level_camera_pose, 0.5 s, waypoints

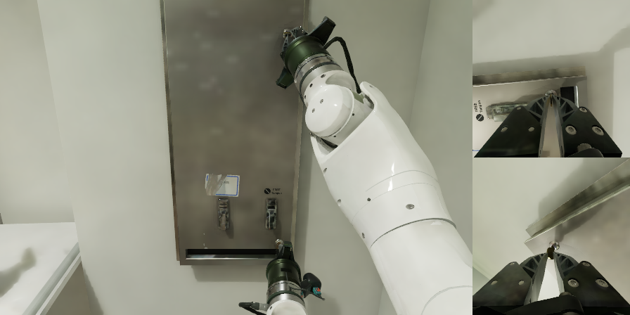R 109 -52 697, -15 -45 88, -52 79 32, 8. L 114 467 705, 9 1 100, -10 99 0, 3. Camera 550, 0 30 96, 100 0 0
R527487424485455588448579532008 L528617426509501600490599500003

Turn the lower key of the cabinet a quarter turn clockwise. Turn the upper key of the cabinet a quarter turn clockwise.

R528490421491451587446575538024 L528617426509500600498600500000
